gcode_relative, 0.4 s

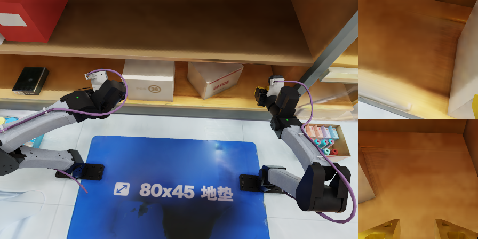R 365 -373 208, 93 12 -34, 13 -99 -1, 23. L 278 274 259, 84 25 -48, 31 -95 6, 92. Camera -195 -33 914, 47 2 -88, 7 -100 2

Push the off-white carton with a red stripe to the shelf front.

T1 G91 G1 X35.2 Y14.1 Z-12.9 A0.2 B-3.4 C2.7 S0.0
T2 G91 G1 X-1.6 Y47.8 Z16.0 A-0.2 B0.1 C5.6 S93.0
